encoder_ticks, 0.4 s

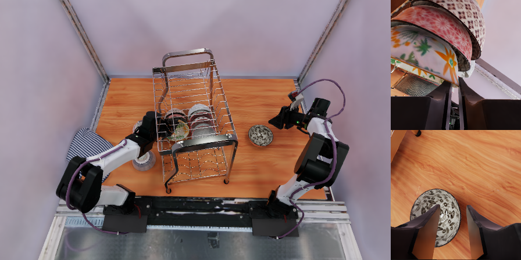R joints -25 95 61 -22 -56 -32, 378 -337 125, 63 62 -46, 55 -78 -29, 35. L joints -27 75 37 4 -6 -112, 346 115 144, 78 -28 -57, 61 12 78, 9. Camera -178 -5 961, 51 3 -86, 3 -100 -2
1759,3125,2737,1797,1406,1680,35,1746,2900,2472,2090,1982,771,9

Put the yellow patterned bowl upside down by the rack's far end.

1759,3125,2737,1797,1406,1680,36,1692,2860,2350,2330,1874,838,0
